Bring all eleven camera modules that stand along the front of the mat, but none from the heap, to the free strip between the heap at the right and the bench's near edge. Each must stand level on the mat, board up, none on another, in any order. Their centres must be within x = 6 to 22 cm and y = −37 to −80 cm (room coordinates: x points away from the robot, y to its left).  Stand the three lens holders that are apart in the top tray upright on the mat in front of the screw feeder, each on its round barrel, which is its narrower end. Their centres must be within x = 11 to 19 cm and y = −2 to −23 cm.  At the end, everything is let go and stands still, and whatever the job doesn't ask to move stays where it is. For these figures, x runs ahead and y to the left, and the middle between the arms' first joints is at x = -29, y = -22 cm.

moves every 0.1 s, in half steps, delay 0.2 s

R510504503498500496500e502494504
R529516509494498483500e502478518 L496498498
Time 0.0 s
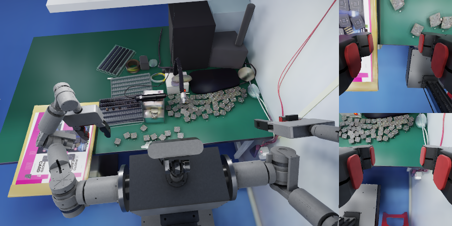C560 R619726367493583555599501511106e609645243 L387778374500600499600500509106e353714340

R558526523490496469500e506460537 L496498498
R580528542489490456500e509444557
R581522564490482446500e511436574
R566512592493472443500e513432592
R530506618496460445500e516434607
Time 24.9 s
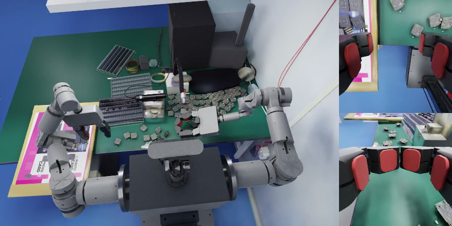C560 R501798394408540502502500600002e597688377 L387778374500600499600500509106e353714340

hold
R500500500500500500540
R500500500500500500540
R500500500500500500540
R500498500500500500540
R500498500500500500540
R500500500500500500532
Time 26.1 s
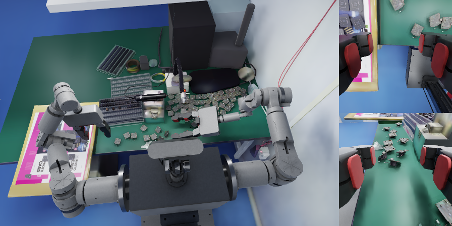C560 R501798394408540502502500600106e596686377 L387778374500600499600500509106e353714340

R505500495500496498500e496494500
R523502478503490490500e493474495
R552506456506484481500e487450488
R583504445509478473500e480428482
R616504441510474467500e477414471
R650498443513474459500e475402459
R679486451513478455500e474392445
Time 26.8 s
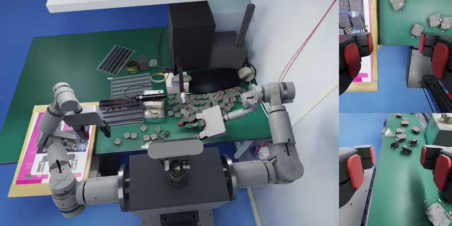C560 R519800383419557490486496599106e593673372 L387778374500600499600500509106e353714340

R700468457514482453500e474390432
R710452462514488453500e475394421
R704438463513496455500e476402413
R688428462513502459500e479412407
R660426458512506465500e482428409
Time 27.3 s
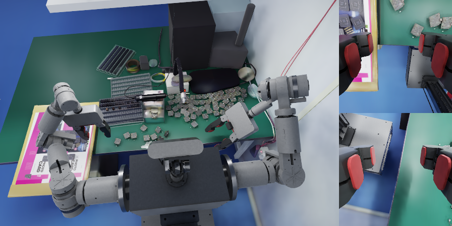C560 R571791371451587490471495595106e587647356 L387778374500600499600500509106e353714340

R630430457509508473500e486442416
R601442462508508481500e492458431
R570458468508506487500e494472447
R537476480505504493500e496484467
R513490493e499494488
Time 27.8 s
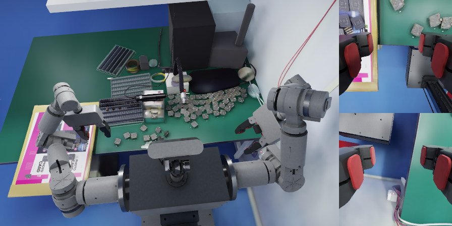C560 R604775359473596499475494597106e583633337 L387778374500600499600500509106e353714340

hold
hold
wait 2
L498504498498498498500e496502496
L495512487497494494500e486510484
L493520473493490489500e471518468
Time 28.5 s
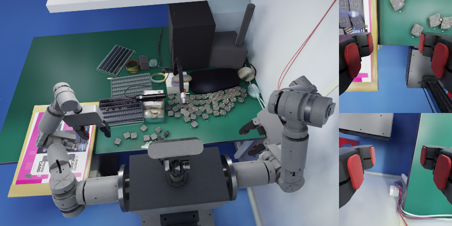C560 R605774359474596501476493597106e582631333 L387777374501600499600499509106e351715338

L489528458490484483500e459522451
L482530450490478479500e447526433
L474528445490472479500e441522417
L468522444490470479500e441512404
L460512447492468479500e440500394
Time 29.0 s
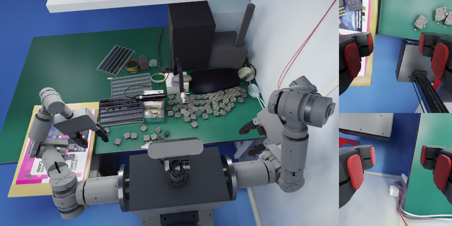C560 R605774359474596501476493597106e582631333 L382784363517598493595485527106e341718324

L453498454498466484500e445484389
L444482461501466488500e449466385
L439466473505468493500e458446392
L439452485508474499500e469426402
L444438497511482505500e479410419
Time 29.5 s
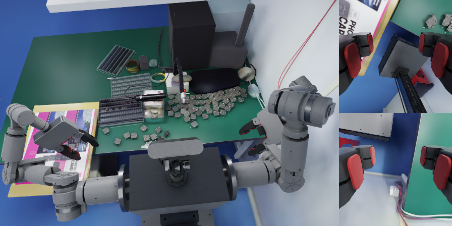C560 R605774359474596501476493597106e582631333 L369782352532595500580473554106e328712298

L455430509513488510500e489400438
L473424521513496514500e501396460
L498426530513504514500e508394481
L520430537513510514500e517400496
L542436539511518513500e523406513
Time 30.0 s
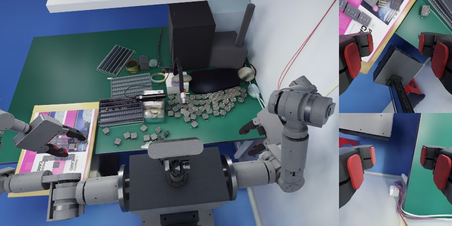C560 R605774359474596501476493597106e582631333 L361761357523596516578472556106e326687283

L563454534507522509500e525420527
L573462531505522507500e526434533
L574476523504522504500e524446535
L567486514502520504500e522460533
L551490508500514502500e517472526
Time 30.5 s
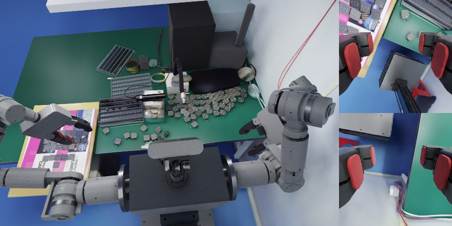C560 R605774359474596501476493597106e582631333 L377750365519597518589476538106e331669287

L532496504500508500500e510486515
L514500502e503494506
hold
hold
hold
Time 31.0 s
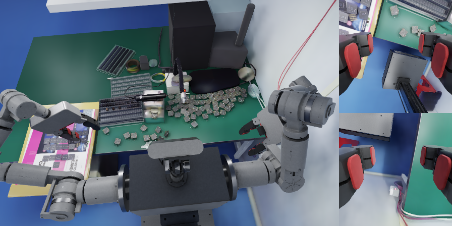C560 R605774359474596501476493597106e582631333 L383749366519597517591476533106e334664291

hold
L494500501500500502500e502498504
L477500509501502510500e505494513
L455502521502504518500e509490523
L436502531503506527500e514488536
L427498542502508532500e518490548
L427492554504510537500e525492561
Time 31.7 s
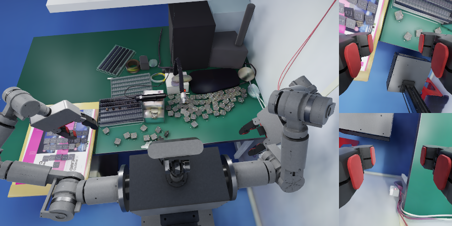C560 R605774359474596501476493597106e582631333 L373749371505598518595489529106e336663298

L434486567506512539500e528500572
L449484575506516537500e531510582
L468486581506518533500e534522589
L494492584505518527500e537536593
L516502584506518521500e543550596
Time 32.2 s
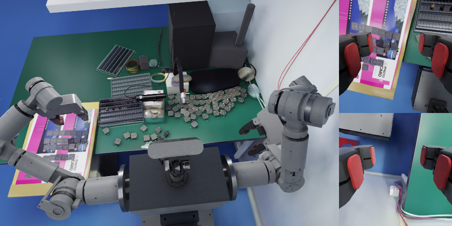C560 R605774359474596501476493597106e582631333 L360746389478595524597517518106e343666315

L535514581506516517500e546564592
L548528568503514508500e547576584
L556544551500512500500e546586574
L558556535498506496500e547592562
L556564521495502493500e547592550
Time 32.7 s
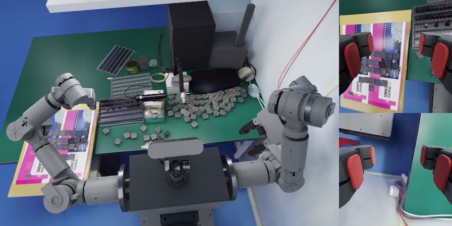C560 R605774359474596501476493597106e582631333 L370750408472591532596527506106e354682336

L553568508493500491500e544588537
L544564499493498489500e537580525
L535560490491498491500e530568516
L525546489493498493500e523550509
L513526491e512530503
